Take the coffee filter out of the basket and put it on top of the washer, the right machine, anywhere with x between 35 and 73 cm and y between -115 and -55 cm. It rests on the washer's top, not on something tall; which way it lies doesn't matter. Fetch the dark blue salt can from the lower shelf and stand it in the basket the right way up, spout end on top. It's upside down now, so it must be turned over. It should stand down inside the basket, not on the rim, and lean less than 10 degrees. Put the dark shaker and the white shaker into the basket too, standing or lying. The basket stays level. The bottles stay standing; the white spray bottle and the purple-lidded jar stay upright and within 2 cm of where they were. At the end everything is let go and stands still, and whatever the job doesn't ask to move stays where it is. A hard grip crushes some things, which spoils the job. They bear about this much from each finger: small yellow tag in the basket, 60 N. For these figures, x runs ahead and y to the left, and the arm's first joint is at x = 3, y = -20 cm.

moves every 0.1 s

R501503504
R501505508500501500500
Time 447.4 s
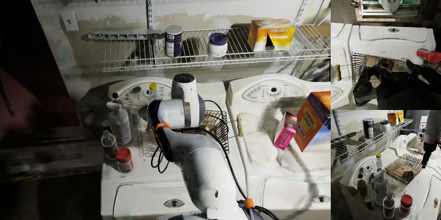C550 R519726397501600496400501494088e527641281

R503513519501503500500
R505521529501505501500
R508527538501507501500
R510531543500508501500
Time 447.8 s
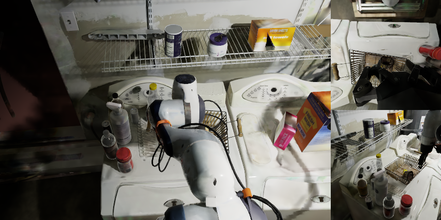C550 R520731403500600498400500496088e526639287

R510531545499509501500
R509529547499509501500
R508526546500509501500
R507523543500508501500
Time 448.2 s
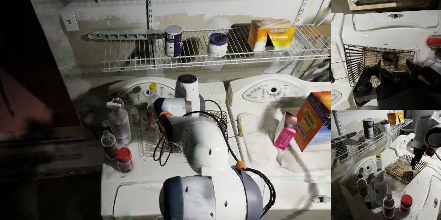C550 R523741414500600498400500502088e525637300

R505517535500507501500
R504513530500507501500
R503510526500506501500
R502508523501506501500
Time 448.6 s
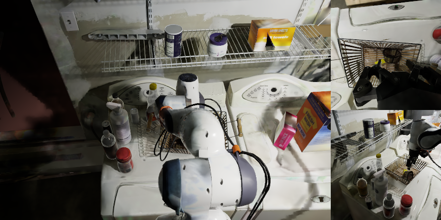C550 R525746421500600498400500506088e525636310

R502506521501505501500
R502505518501505501500
R502505516500505502500
R502504516500504502500
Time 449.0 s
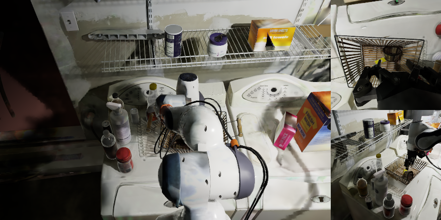C550 R525748424500600499400501508088e525636314

R501505516500504502500
R500505516501504502500
R499503513501504502500
R499502511501504502500
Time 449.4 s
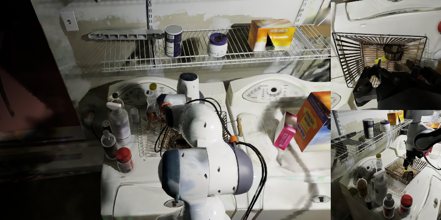C550 R526749426501600499400501509088e525637316

R499500509500504502500
R499499508500504502500
R499499507500503502500
R498499507500503502500
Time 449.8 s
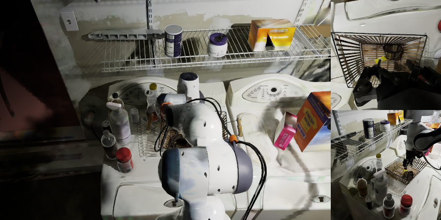C550 R526749427500600499401500510088e525637317

R499499506
R499500504
hold
hold
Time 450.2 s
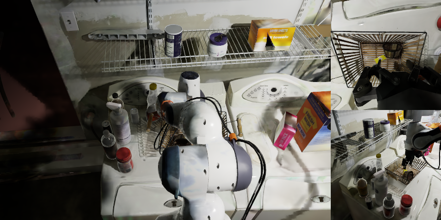C550 R526749429499600499401499512088e525637319

hold
R499499498
R499499498
R499499498
R499499498
R499499498
R500498498
R500498498
R501498499
R501498499
R501498499
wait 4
R499502499
R499505499
R499513499
R498522499
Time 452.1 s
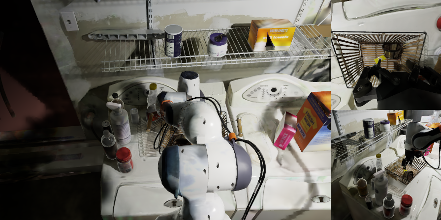C550 R525750429499600499401499512088e525637319

R498533499
R498542501
R498546502
R499547503
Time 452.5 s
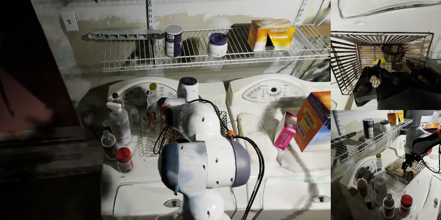C550 R525758428499600499401499512088e525637322

R499546504
R499544504
R499539503
R499535502
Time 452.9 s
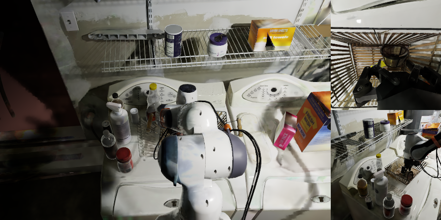C550 R525766428499600498401499512088e524639328

R499528502
R499522502
R499516502501500500460
R499512501501500500460
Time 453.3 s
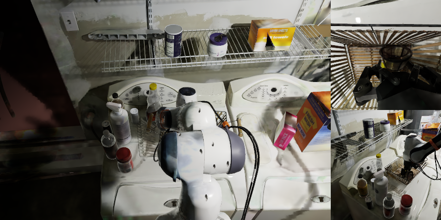C550 R525771428499600498401499512086e524640331

R499511501501500500460
R499510501501500500460
R499510501501500500460
R499510501501500500460
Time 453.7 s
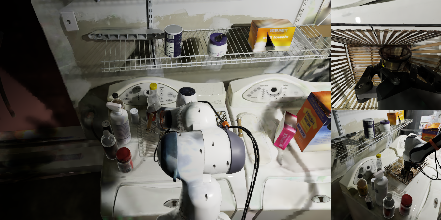C550 R525771429499600498401499512078e524640331

R499510501
R499510500
R499510500
R499510500
R499506500
R499501500
R501489501
R502477502
R509462508
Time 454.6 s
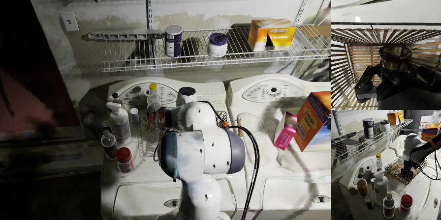C550 R525771429499600499401499512078e524640331

R515447513
R527440521
R536440526
R540450528
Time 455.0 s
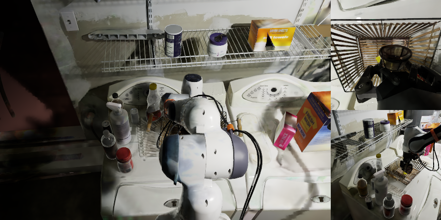C550 R532755436499600500401499515078e525639328

R540460528
R537468528499497500490
R525481522498497500490
R526486525498497500490
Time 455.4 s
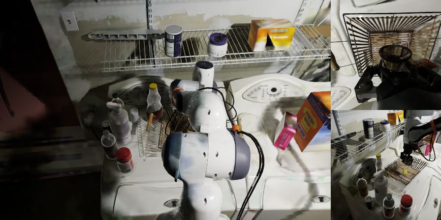C550 R541745442499600501401499515078e527639329

R528488527498497500490
R534486531498497500490
R540486533498497501490
R543487534498497501490
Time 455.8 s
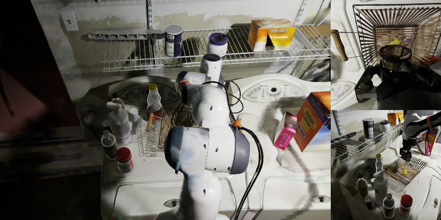C550 R550741449499600501401499515078e528641335

R543489533498497501490
R544492533498497500490
R544495533498497500490
R544496533498497500490
